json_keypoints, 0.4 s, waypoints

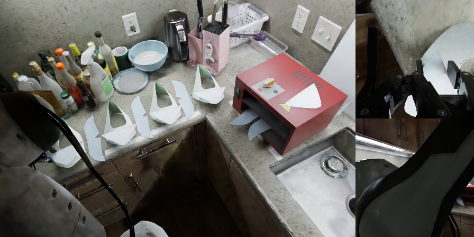R 398 446 87, 0 0 -100, 99 12 0, 39. Camera -11 -174 862, 60 13 -79, 8 -99 -10
{"arm": {"points": [397.8, 445.8, 206.6, 368.5, 442.0, 86.7, 426.8, 449.1, 86.6]}}

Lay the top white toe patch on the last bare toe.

{"arm": {"points": [406.2, 455.6, 205.7, 396.9, 454.6, 85.7, 416.8, 456.5, 85.8]}}
